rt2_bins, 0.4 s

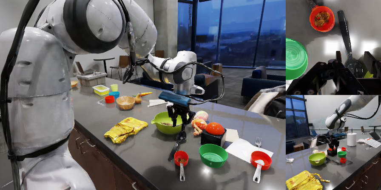R 541 30 141, -10 4 -99, -1 100 4, 45. Camera -34 -334 537, 66 68 -32, 71 -71 -6

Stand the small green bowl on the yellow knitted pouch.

0 139 82 121 143 122 125 124
